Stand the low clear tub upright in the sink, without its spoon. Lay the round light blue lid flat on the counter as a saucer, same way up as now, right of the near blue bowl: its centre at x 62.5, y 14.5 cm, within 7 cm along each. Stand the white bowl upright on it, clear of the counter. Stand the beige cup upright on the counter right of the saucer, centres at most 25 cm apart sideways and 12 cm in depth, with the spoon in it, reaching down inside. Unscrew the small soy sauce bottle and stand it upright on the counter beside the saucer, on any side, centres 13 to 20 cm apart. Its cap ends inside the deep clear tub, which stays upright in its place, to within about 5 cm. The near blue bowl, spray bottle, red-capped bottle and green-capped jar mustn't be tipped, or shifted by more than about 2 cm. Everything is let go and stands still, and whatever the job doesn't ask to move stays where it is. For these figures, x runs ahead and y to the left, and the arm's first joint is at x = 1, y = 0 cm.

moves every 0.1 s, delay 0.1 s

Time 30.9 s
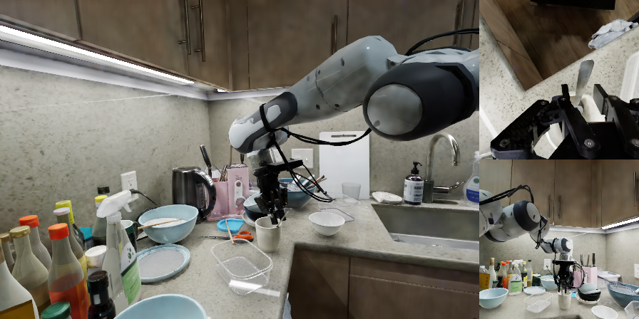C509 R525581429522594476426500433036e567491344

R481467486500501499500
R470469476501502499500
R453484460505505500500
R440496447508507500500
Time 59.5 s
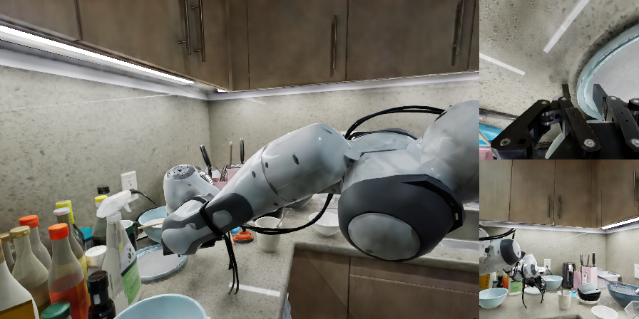C509 R446607432486588545405500470035e547524331

R502501499
R502501499
R503501499
R503501498
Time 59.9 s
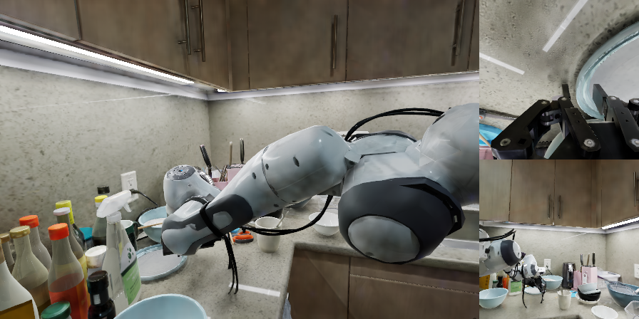C509 R446607432485588545405500470035e547525331

R503501498
R504501498
R504501498
R504501498
R504501498499501499466
R504501498499501499466
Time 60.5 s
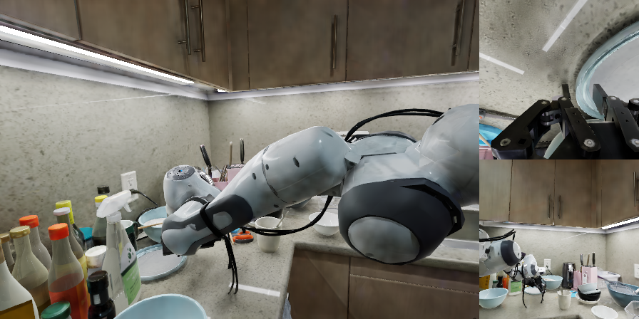C509 R446607432485588545405499470033e547525332

R504502498499501499470
R505502499499501498480
R505502498499500498485
R505502498499500498485
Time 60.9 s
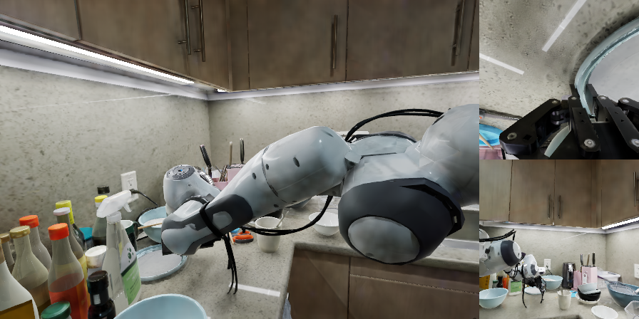C509 R445607432485588545404499470016e547525331

R505502498499500498485
R505502498
R505502498
R505502499
R505502499
R505502499
R505502499
R505502499
R505502499
R505502499
R505502499
R505502499
R505502499
R506500498
R507498498
R510491496
R513485495
R523480491
R532475486
R546474479500499499490
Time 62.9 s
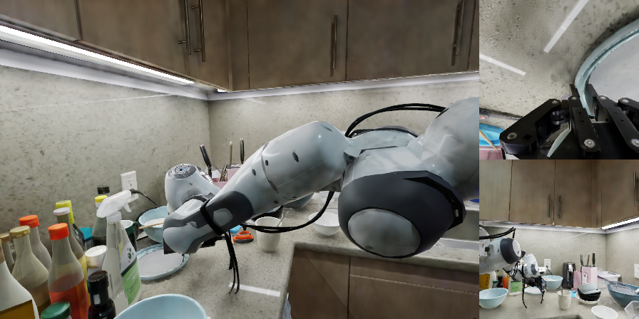C509 R448606432486588545404499472015e547519330

R559473473500499500490
R573475466
R584478461
R593483456498499498490
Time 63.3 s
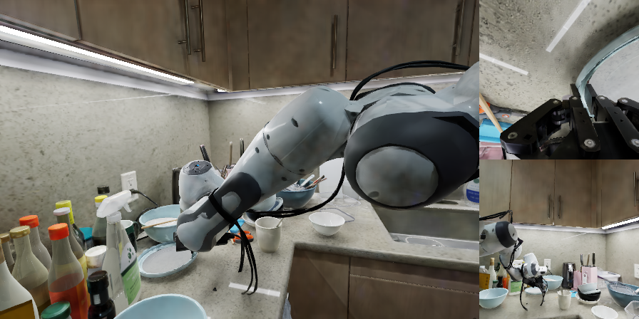C509 R459603429483587546404497472014e548502326

R597486452498498499490
R594484451
R590480450499497501490
R587478450499497501490
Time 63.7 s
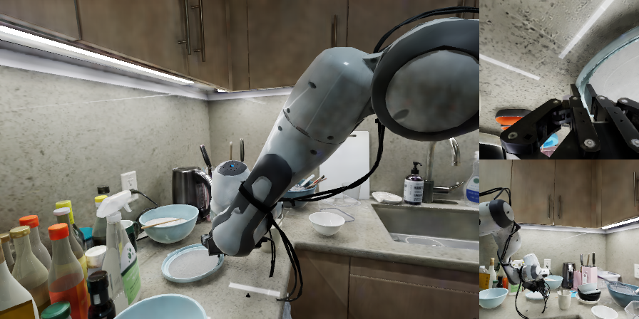C509 R480604423485588545404497473013e553487321

R584477450499497502490
R578479453499497502490
R571482455500497502490
R556487462500497502490
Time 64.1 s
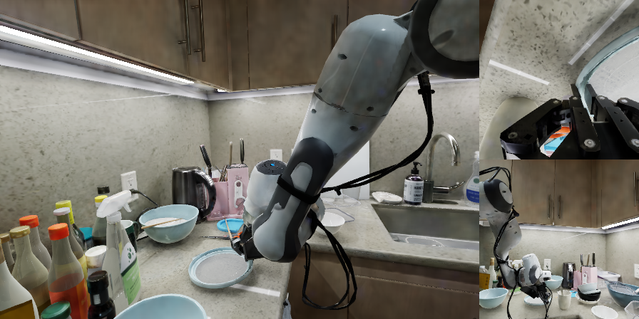C509 R501603415484589544404496473013e561475318

R543491469500497502490
R527496477500497502490
R516499484501497502490
R509499489501497502490
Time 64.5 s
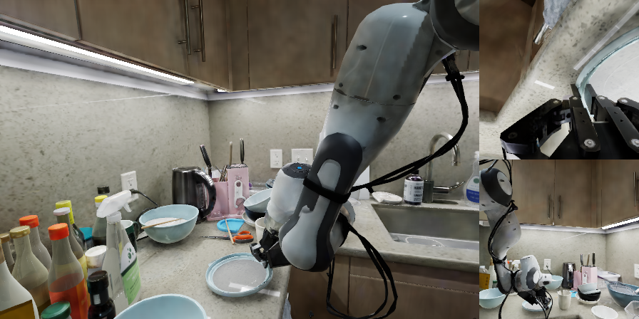C509 R513605409484589543404496474013e565470317

R507501490501497502490
R507502491501497501490
R507504491501497501490
R507503491500497501490
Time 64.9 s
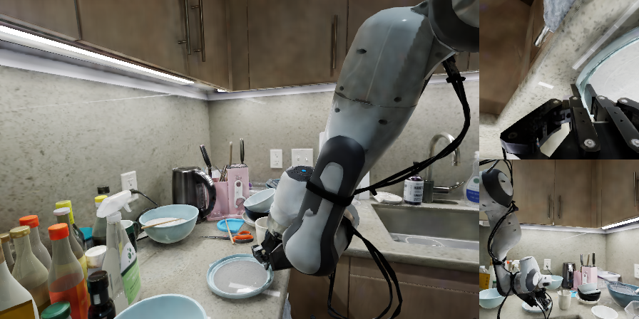C509 R513606408483588543404494473013e565470318

R507503491
R507502491
R507501491500497499490
R507501492500497499490
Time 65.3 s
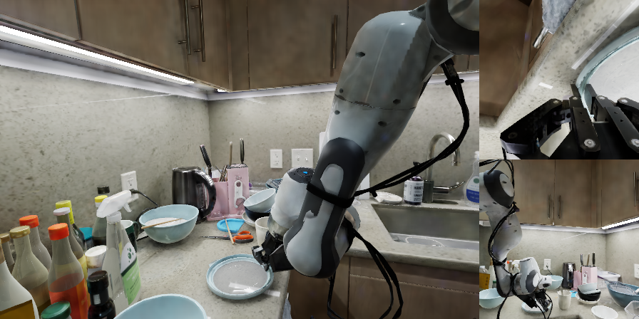C509 R513607408482588543404493473013e565471319

R507501492500497499490
R507501492500497499490
R507500492
R505500494
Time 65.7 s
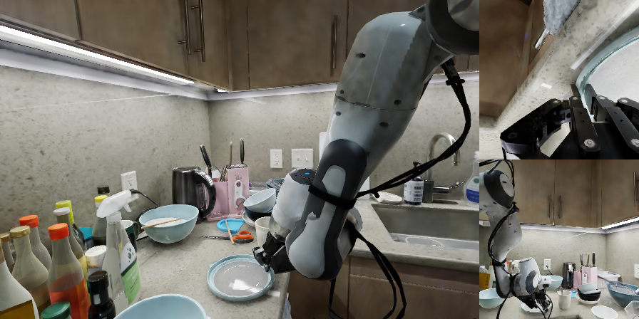C509 R514607408481588544404494472013e565471319

R505499495
R504499495
R504499496
R503499497
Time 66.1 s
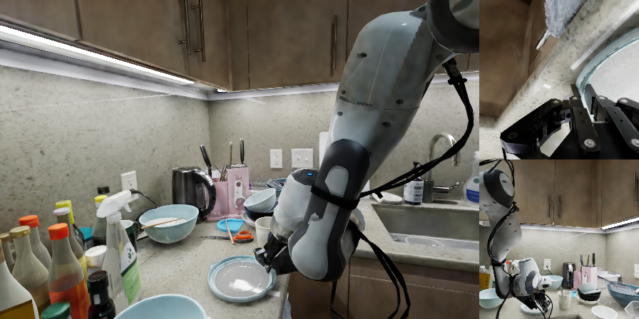C509 R514607407481588544405494471013e565470319

R502499497
R502499497
R502499498
R501499498
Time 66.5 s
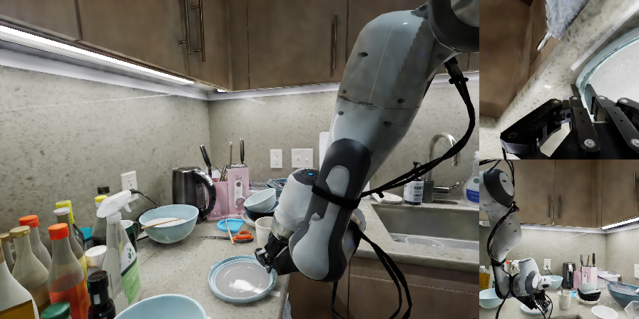C509 R515607406481588543405494471013e565470319

hold
hold
R500500500500500500517
R499500501500500500517
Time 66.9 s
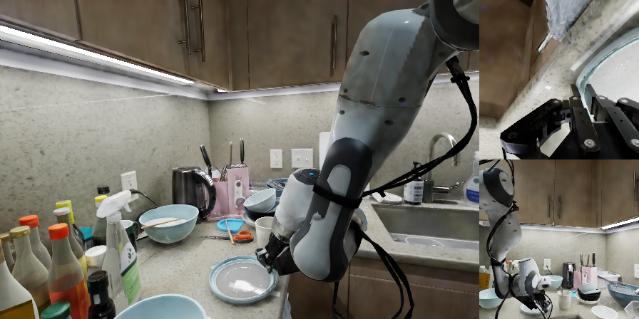C509 R515607406481588543405494471013e566470318

R499500501500500500517
R498498502500501501507
R496498502
R496498502
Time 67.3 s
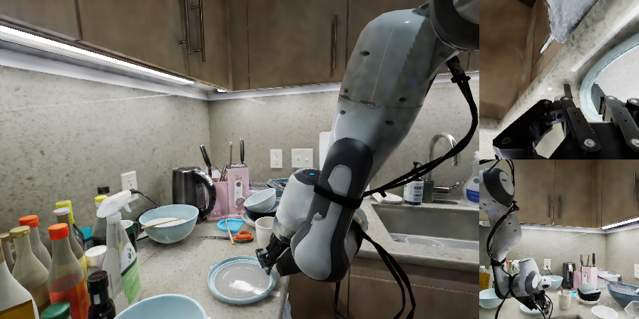C509 R516607406482589543405495470031e566470319

R497498502
R497498502
R497498502
R498498503
R498498503
R498493503
R498488503
R494477499500499500500
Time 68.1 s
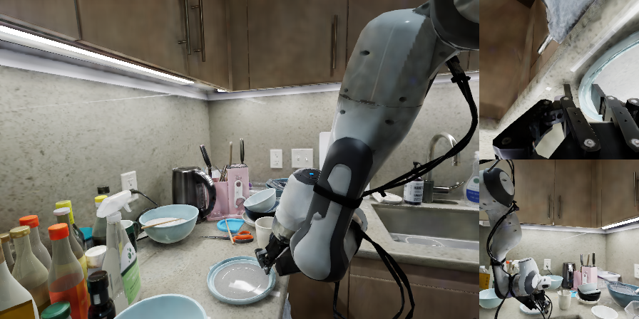C509 R515607406481588543405494471031e566469318

R491468494
R477460481499495498500
R466455469499491497500
R452457455498488496508
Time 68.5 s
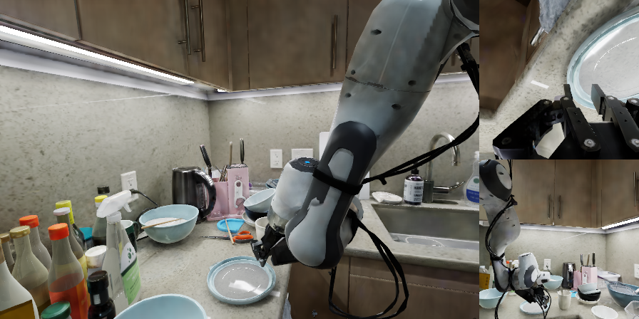C509 R511599404480589542405493469031e569465315

R444460447498485495508
R439463445498484494509
R438465446498484494500
R438466448498485494507
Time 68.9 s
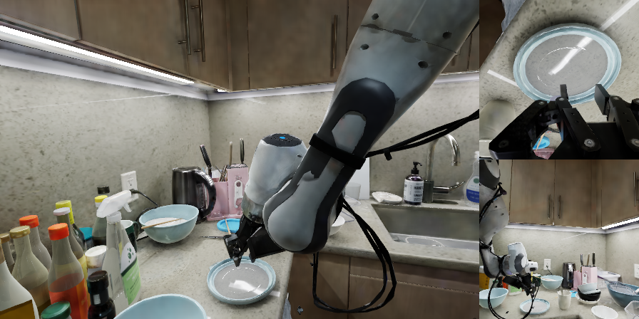C509 R493588387478591535410495456040e572460305

R438466450499486495500
R437467450498485495507
R435468449498485495500
R434469449498484494507
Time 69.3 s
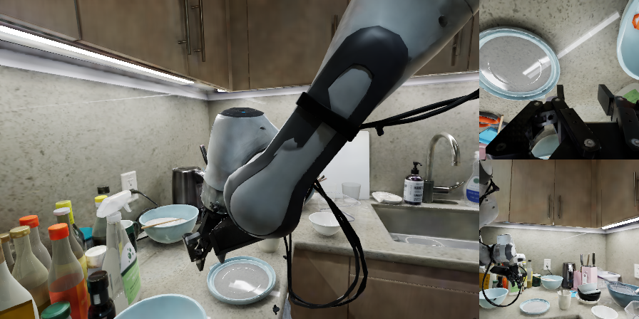C509 R474577369477593529418497443048e573458299

R432470450499484494500
R432474456499485495505
R430480463499487496500
R430492478500490496500
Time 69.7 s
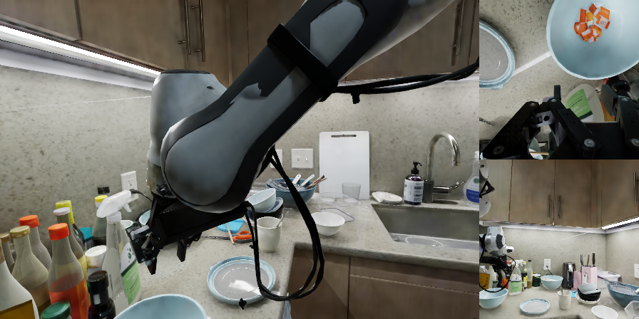C509 R456566353477594523426498432055e571459296

R429501490500493497500
R433508501500495498500
R436513507500497498500
R448514509
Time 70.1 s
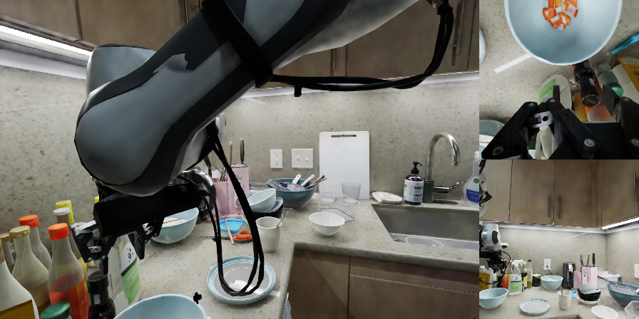C509 R440562347477595521430499428056e563465296

R458513508
R470511504
R480509501
R486507499
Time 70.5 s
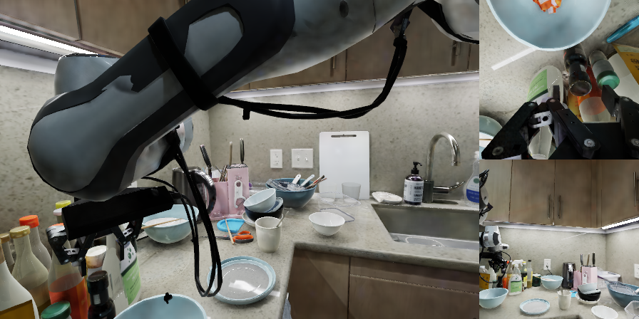C509 R431563349478595521430500428056e555473297

R490507498
R491507498
R492507498
R493507498
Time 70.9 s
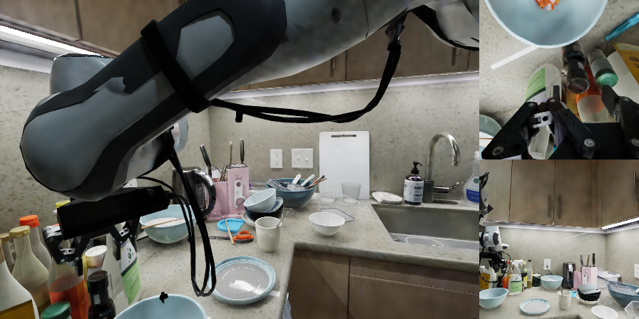C509 R429563349478595521431500428056e554474298

R495506499
R497503500
hold
hold
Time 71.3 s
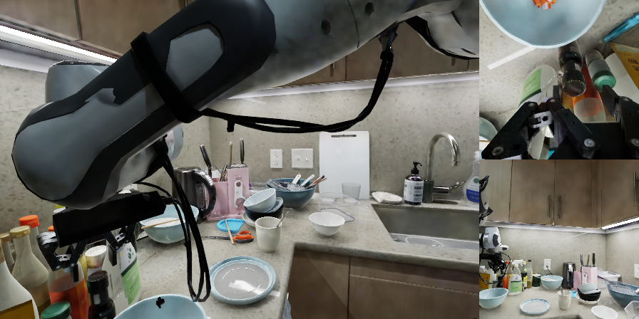C509 R427566348478595520432500427056e552476298

R501498501
R502498501
R502499500
R502499500
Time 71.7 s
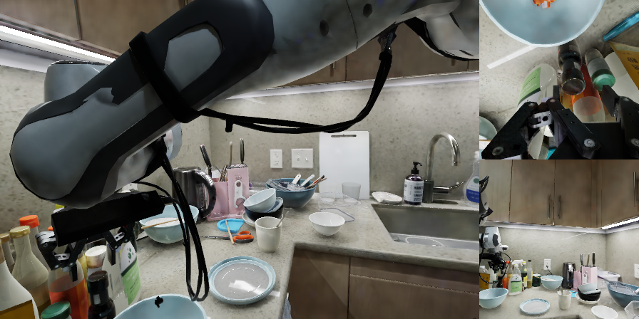C509 R427565349478595521432500427056e552477298

R502499500
R502499500
R502499500
R502499500
R502499499
R502500499
R502500499
R502500499
R502500499
R502500499
R501502499
R501505500
R500511502
R499516504
R497521505
R494524507
R491525508
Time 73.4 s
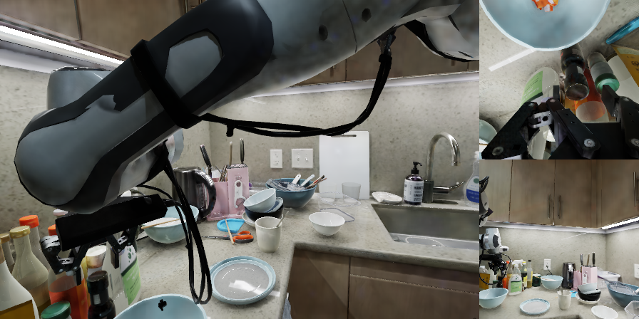C509 R428568349480596520432501427056e552477298

R489524509501499503500
R487520509502499503500
R487516508502499504500
R487510506501499504500
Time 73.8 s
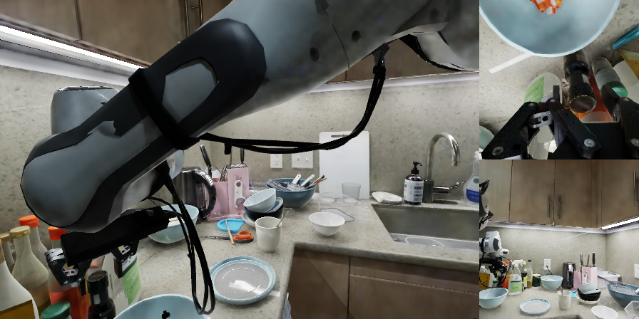C509 R429573350481596520432502427056e550479298

R488507506501500503500
R489505505501500503500
R489504505501500503500
R489504505501500503500
R489504505501500503500
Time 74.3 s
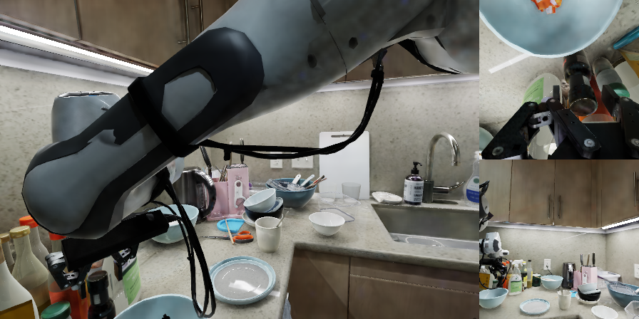C509 R428575350480596521432502427056e550480299

R489504505501500503500
R491504504
R493503502
R496501500
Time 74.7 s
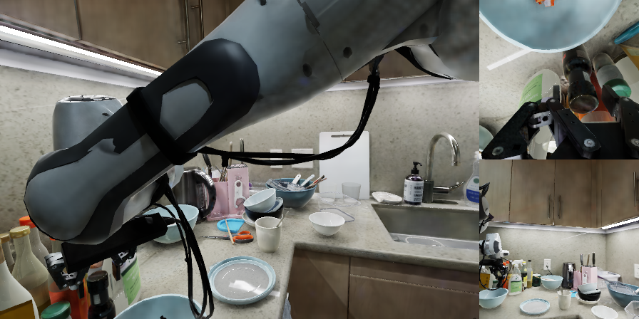C509 R426576352478595522432501427056e549481299

R498499498
R499498498
R501498498
R502499499
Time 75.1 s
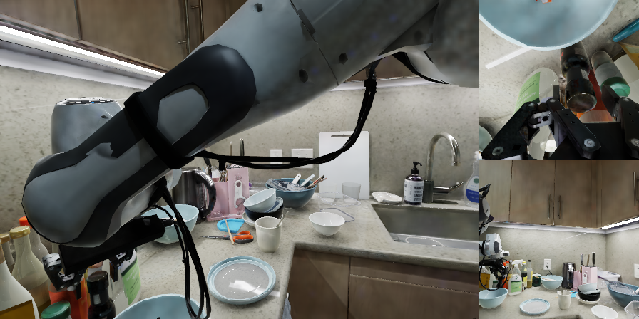C509 R425576352477595522432500427056e548482299

R502500499
R502500499
R502500499
R502500499
R502500499
R502500499
R503500499
R503500500
R503500500
R503500500
R503500499
R502500499500500499460
R502499499500500499460
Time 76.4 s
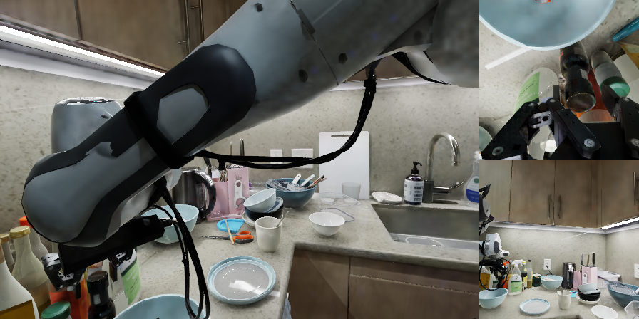C509 R425576351477595521432500427054e548482299

R502499499500500499460
R502499499500500499460
R502499499500500499465
R502499499500500499465
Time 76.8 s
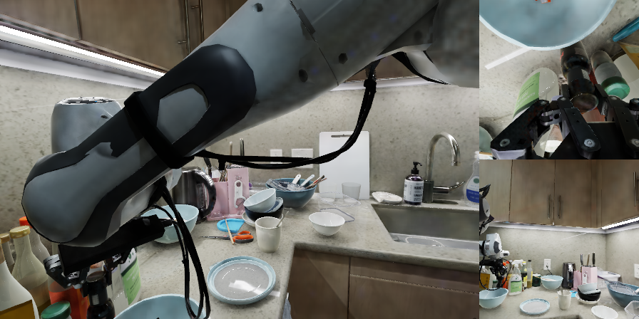C509 R425576351477595521432500427036e548482299

R502499499500500500465
hold
hold
hold
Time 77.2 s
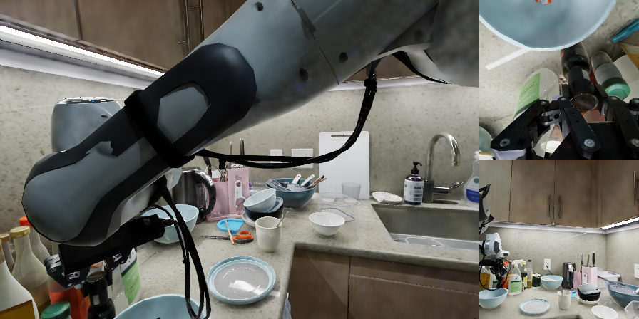C509 R425576351478595521432500427036e548482299

hold
hold
hold
hold
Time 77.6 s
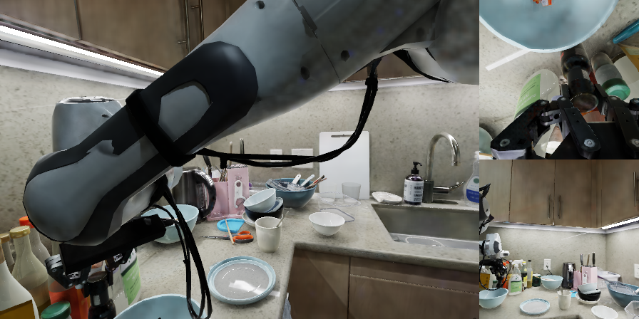C509 R426576351478595521432500427036e549482299

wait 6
R499499501
R499499502
R499499502
hold
hold
hold
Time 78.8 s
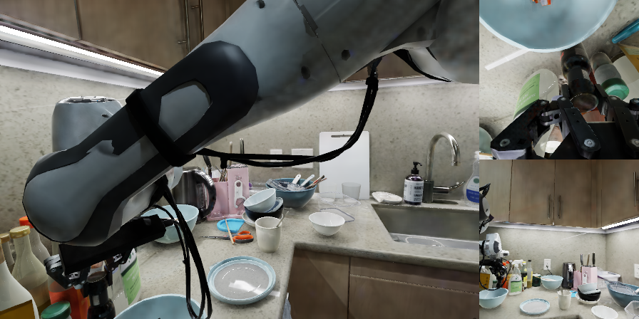C509 R426576351477595521432500427036e549482299

R500497501
R500495501
R500485501
R500476501
R500461501
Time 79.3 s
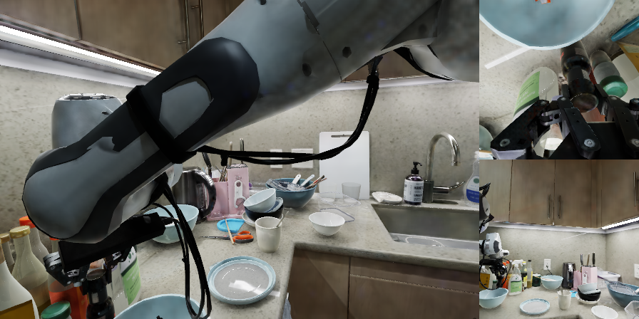C509 R425574351476595521432500427036e549481299

R500450501
R504443503499502497490
R507441506499503497490
R519452513499509497490
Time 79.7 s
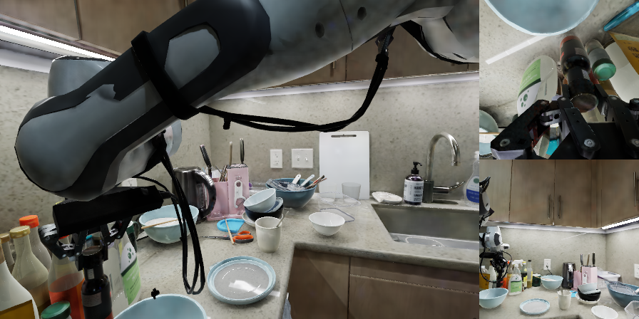C509 R425560351475594522431499427036e552477299

R529464520499514497490
R545482529499522497490
R557496535499528497490
R565507538499534497490
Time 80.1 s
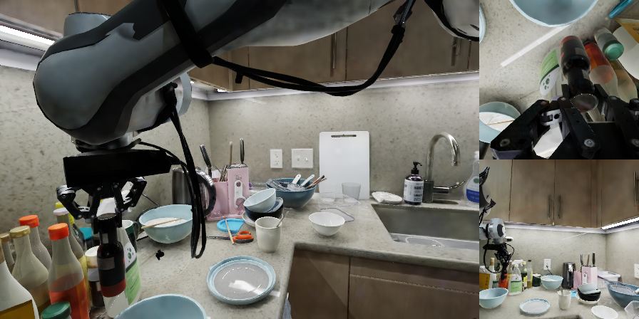C509 R432548359479594525421498438036e557471299

R568511538499538497490
R562518533499537498490
R554522529499534498490
R540533519499526498490
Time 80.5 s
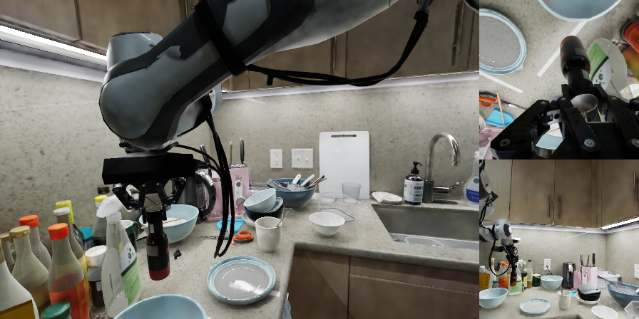C509 R450552373490595531404499471036e561467300

R527541512499519499490
R514545504500511499490
R503547502500505500490
R497540501
